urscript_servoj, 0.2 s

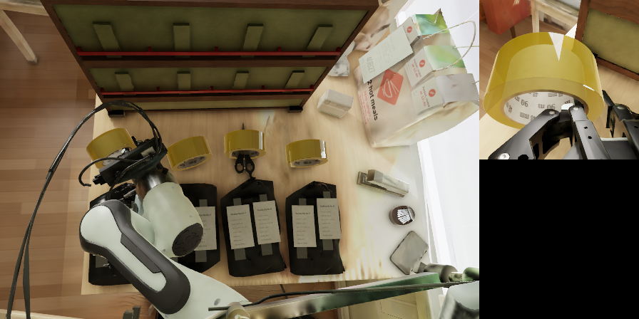R joints 37 87 52 -109 -16 195 103, 705 90 54, 64 54 -55, 67 -74 6, 23. Camera 469 -108 899, 28 -9 -96, 14 -98 13
servoj([0.6442, 1.5126, 0.9006, -1.9094, -0.2745, 3.4024, 1.7901])
rq_move(190)

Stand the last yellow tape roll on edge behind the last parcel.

servoj([0.6455, 1.4684, 0.8932, -1.9556, -0.1933, 3.4073, 1.8175])
rq_move(235)
